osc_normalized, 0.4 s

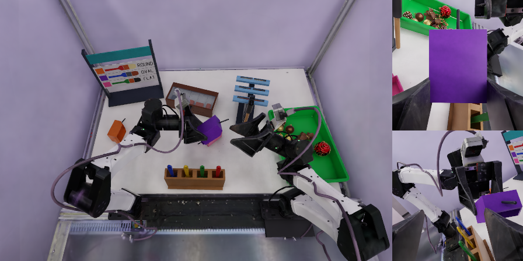R 184 -80 333, 32 87 37, 84 -9 -53, 83. L 239 19 253, 3 -100 -8, -90 -6 44, 66. Camera -157 29 973, 48 2 -88, 0 -100 -3

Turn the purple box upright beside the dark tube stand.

[-0.001, -0.004, -0.002, 0.000, 0.000, 0.000, -0.93, -0.104, -0.021, 0.231, -0.142, 0.108, -0.005, 0.43]
